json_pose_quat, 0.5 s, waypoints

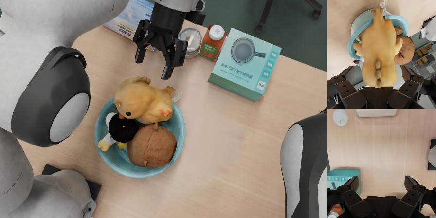R 327 -253 315, -1 0 -100, -100 2 1, 85. L 376 125 213, -81 1 -59, -30 -87 40, 85. Camera 147 8 1008, 18 7 -98, 35 -94 0
{"right": {"position": [0.327, -0.253, 0.315], "rotation": [0.002, 0.701, -0.713, -0.003], "gripper": 0.085}, "left": {"position": [0.376, 0.125, 0.213], "rotation": [0.112, 0.860, -0.230, -0.441], "gripper": 0.085}}

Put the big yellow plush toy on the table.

{"left": {"position": [0.375, 0.121, 0.211], "rotation": [0.117, 0.856, -0.224, -0.451]}}
